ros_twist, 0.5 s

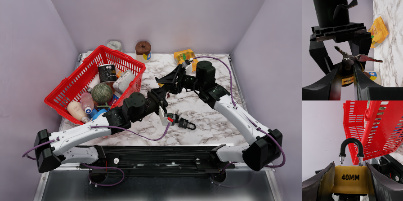R 284 -13 323, 41 88 -23, 1 -26 -97, 47. L 235 -29 331, 53 -84 -13, -26 -1 -96, 16. Camera -147 38 932, 49 -1 -87, 0 -100 1

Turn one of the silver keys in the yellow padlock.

right_twist: {linear: {x: 0.000, y: 0.000, z: 0.001}, angular: {x: 0.00, y: 0.00, z: 0.00}}
right_gripper: {position: 0.000}
left_twist: {linear: {x: 0.001, y: 0.000, z: 0.003}, angular: {x: 0.18, y: 0.14, z: -0.03}}
left_gripper: {position: 0.000}
